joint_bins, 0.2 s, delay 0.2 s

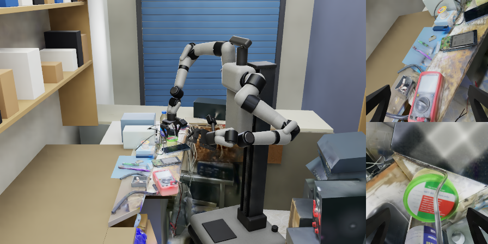R joints -77 58 -109 -107 -6 15 -41, 303 -226 76, -1 0 -100, 88 47 -1, 89. L joints 42 50 51 -132 28 -17 -73, 353 256 226, 45 -80 -40, -83 -20 -53, 89. Camera 920 1636 866, -33 -88 -34, -94 35 0

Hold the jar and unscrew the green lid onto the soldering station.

130 127 128 129 128 128 130 157 128 128 128 128 128 128 128 253
